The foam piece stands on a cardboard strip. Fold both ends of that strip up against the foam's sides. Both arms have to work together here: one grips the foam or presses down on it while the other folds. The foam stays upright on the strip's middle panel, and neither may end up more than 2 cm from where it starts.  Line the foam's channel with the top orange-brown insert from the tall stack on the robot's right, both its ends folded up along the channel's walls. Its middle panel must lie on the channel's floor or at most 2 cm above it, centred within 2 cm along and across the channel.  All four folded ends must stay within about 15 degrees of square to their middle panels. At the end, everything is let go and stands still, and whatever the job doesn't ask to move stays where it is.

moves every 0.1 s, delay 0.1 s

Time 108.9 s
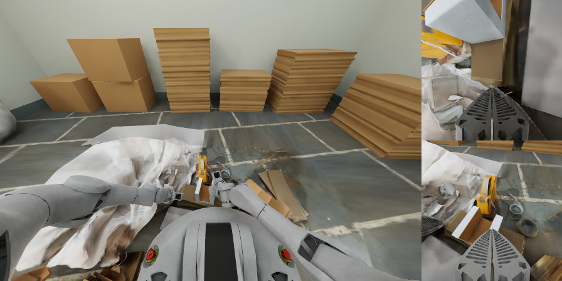C539 R501698368484580558597501525000e560608252 L435728371507587549487549414000e420575296 E500539

R499502503 L501504500
R500502503 L501504500
R499501502 L501504500
R499501502 L500505501
R499502502 L500505500
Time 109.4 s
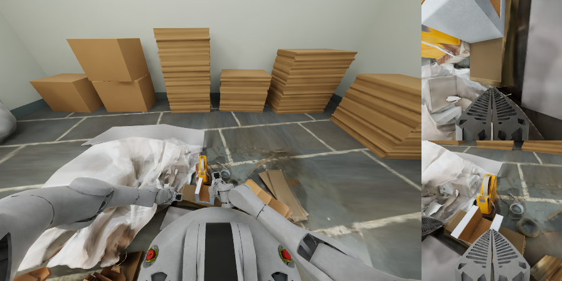C539 R501699368484580558597501525000e560608252 L435730371507587549487549414000e422577296 E500539

R499503502 L501505500
R499502503 L501505500
R499501503 L500504500
R499499503
R499498502
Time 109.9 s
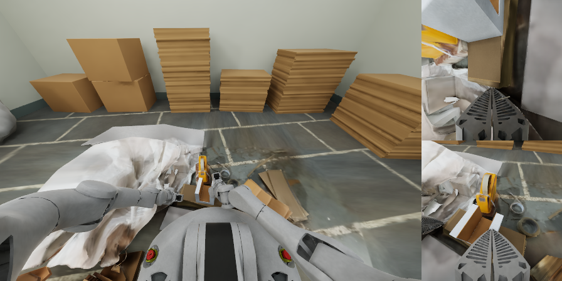C539 R501701368484580558597501525000e560608253 L435732371507587549487550414000e425579295 E500539

R499498502
R499499502
R499499502
hold
hold
hold
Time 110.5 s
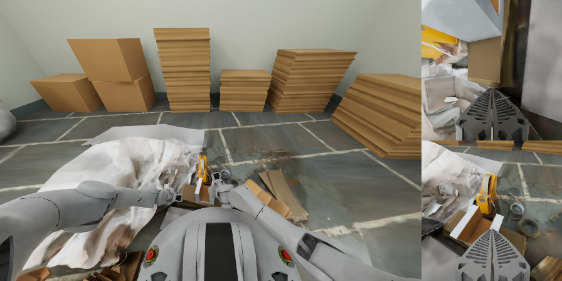C539 R501700369484580558597501525000e560608253 L435732371507587549487550414000e425579295 E500539

R500502500
R500504500
R500503500
R500503500
R500504501
R500503500
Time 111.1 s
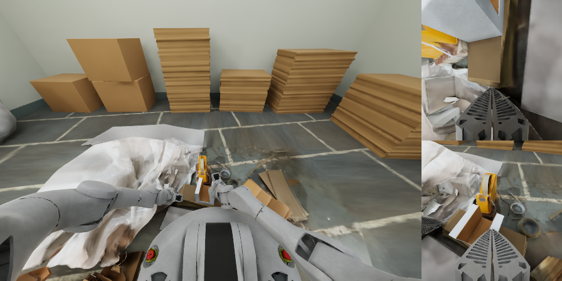C539 R501702369484580558597501525000e559608253 L435732371507587549487550414000e425579295 E500539

R500503500
R500504500
R500503500
R500503500
R500504500
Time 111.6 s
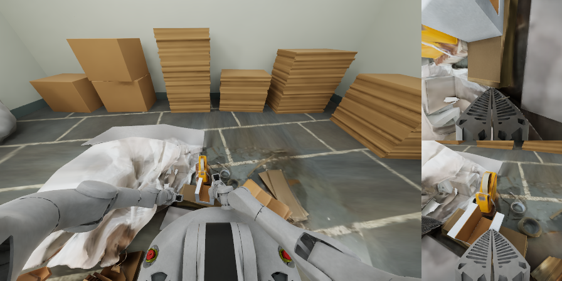C539 R500704369484580558597501525000e559608253 L435732371507587549487550414000e425579295 E500539

R500503500
R500503500
R500504500
R500500500
R500500500
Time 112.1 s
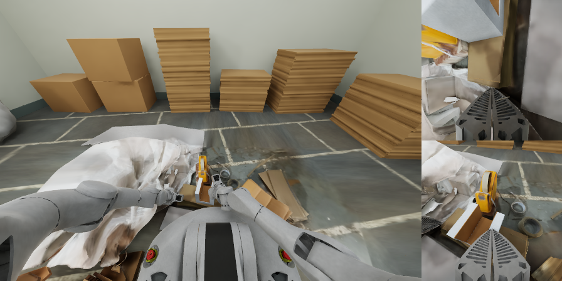C539 R500705369484579559597501525000e559608253 L435732371507587549487550414000e425579295 E500539

hold
hold
R501502499
R501503499
R501503499
R500503499
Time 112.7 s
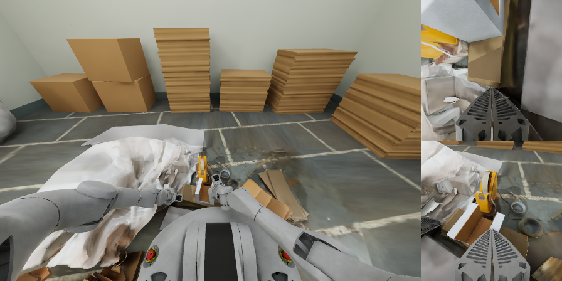C539 R500705369484579559597501525000e558608253 L435732371507587549487550414000e425579295 E500539

R500503499
R501502499
R501502499
R501502499
R501502499
R501502499
R501502499
R501502499
R501502499 L502501500501500500500
R501502499 L503502500
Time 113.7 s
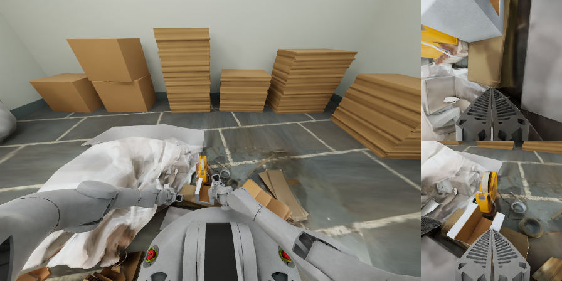C539 R500705369484579559597501525000e558608253 L435733371507587549487549414000e425580295 E500539

R501502499 L503502501
R501502499 L502502503
R501502499 L502503502
R501502499 L502503501
R501502499 L501503501
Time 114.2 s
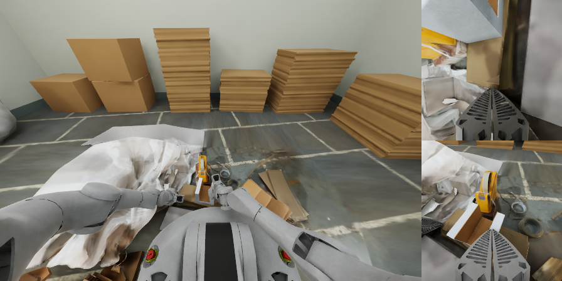C539 R500705369484579559597501525000e558608253 L436734371507587549487550414000e428581295 E500539

R501502499 L501504501
R501502499 L501504501
R501502499 L501504500
R501502499 L501504500
R501502499 L500500500
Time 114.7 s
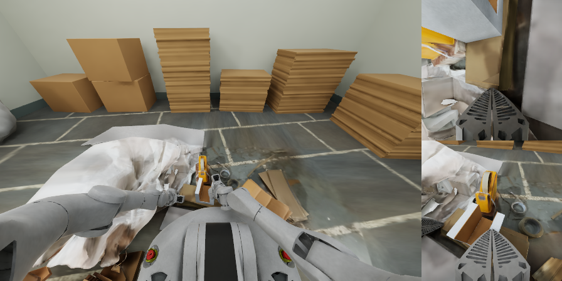C539 R500705370484579559597501525000e558608253 L436736372507586550487550414000e430583294 E500539

R501502499 L500500500
R501502499 L499500500
R501502499 L499500501
R501502499
R501502499 L500500500
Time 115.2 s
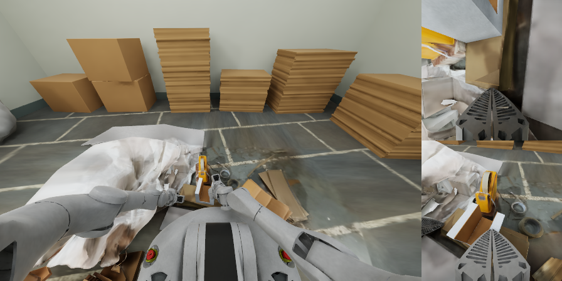C539 R500705370484579559597501525000e558608254 L436736372507586550487550414000e431583294 E500539

R501502499 L501500499
R501502498 L502500499
R501502498 L503500500
R501502499 L503500500
R501502499 L503500500
R501502499 L504500500
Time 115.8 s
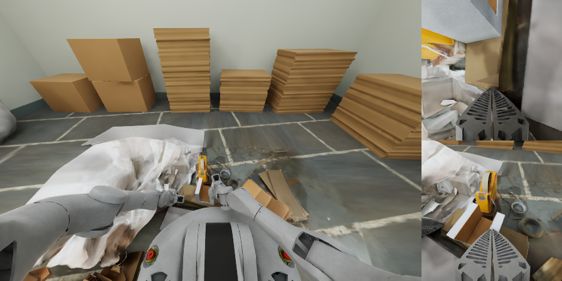C539 R500705370484579559597501525000e558608254 L437736371507587550487550414000e431583294 E500539

R501502499 L505499500
R501502499 L505499500
R501502499 L500500500
R501502498 L500500500
R501502498
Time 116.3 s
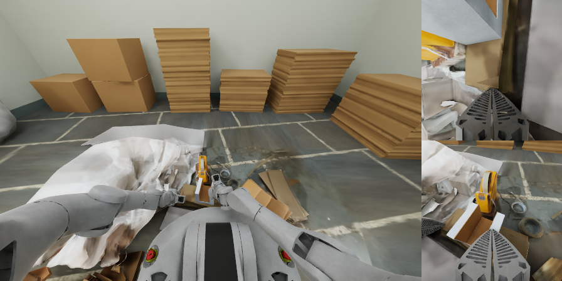C539 R500705370484579559597501525000e558608254 L438736371507587549487550414000e430583294 E500539

R501502499
R501502499
R501502499 L500499500
R501502499 L500497500
R501502498 L500496501
R501502498 L500494502
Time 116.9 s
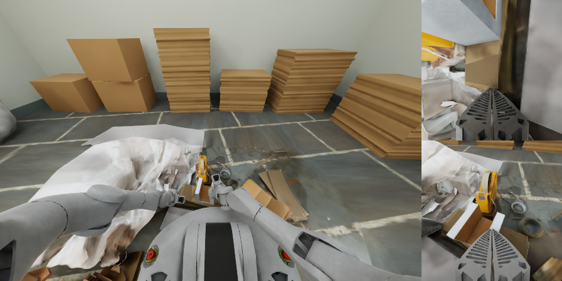C539 R500705370484579559597501525000e558608254 L438735371507587549487550414000e429582294 E500539

R501502499 L500493502
R501502499 L501492502
R501502498 L501491502
R501502498 L501491502
R501502499 L502490502
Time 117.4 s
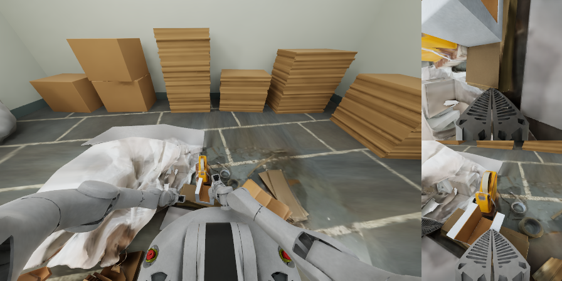C539 R500705370484579559597501525000e558608254 L439732370507587549487550414000e424579296 E500539

R501502499 L502489502
R501502498 L503488502
R501502498 L503488502
R501502499 L504488502
R501502499 L504488502
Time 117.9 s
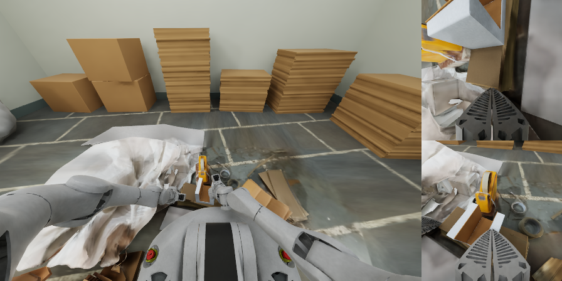C539 R500705370484579559597501525000e558608254 L440727370507587549487550414000e420575297 E500539

R501502498 L504488501
R501502498 L503492501
R501502499 L501496502
R501502499 L501499501
R501502498
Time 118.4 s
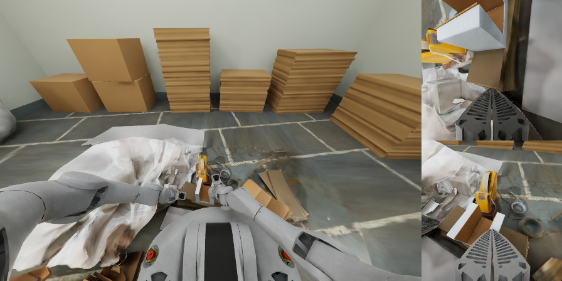C539 R500705370484579559597501525000e558608254 L441724371507587550487550414000e418572297 E500539

R501502498
R501502498
R501502499
R501502499
R501502498 L497502501
R501502498 L494504502
R501502498 L495507501
R501502499 L499510499
R501502499 L501511499
R501502498 L501511500
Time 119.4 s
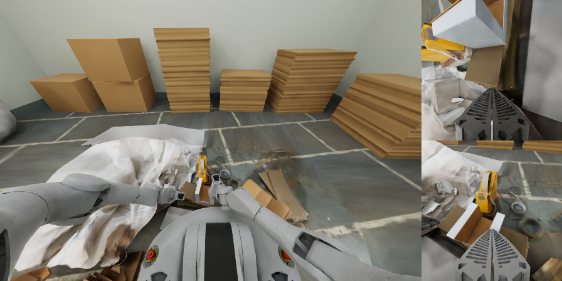C539 R500705370484579559597501525000e558608254 L439727371507587550487550414000e420574297 E500539

R501502498 L502510500
R501502498 L502510500
R501502499 L502511499
R501502499 L502511499
R501502498 L502511499
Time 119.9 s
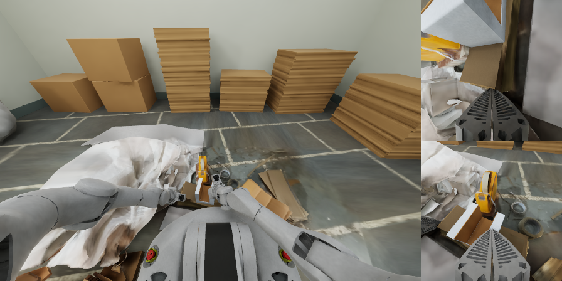C539 R500705370484579559597501525000e558608254 L439732372507586550487550415000e425579296 E500539

R501502498 L502511499
R501501498 L503506498
L504501497
L503496498
R501501498 L500493499
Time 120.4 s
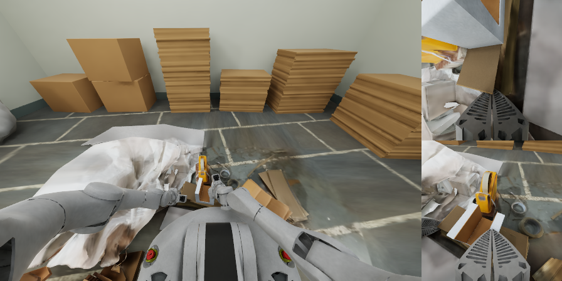C539 R500705370484579559597501525000e558608254 L441733372508586550487551415000e427580295 E500539

R501500498 L500491499
R501500498 L500491500
R501501498 L501491501
R502502498 L501491501
R502502498 L501491500
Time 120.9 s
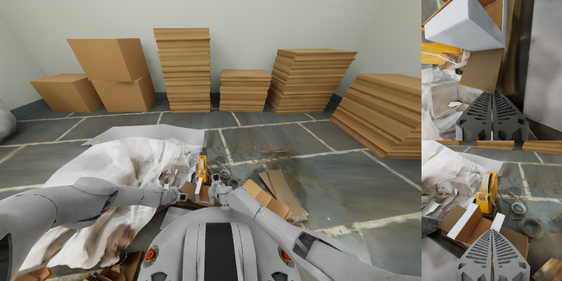C539 R500704370484579559597501526000e558608254 L442729372508586550487550415000e423576297 E500539

R501501498 L501491500
L501491500
L502491501
L502492500
L502492500
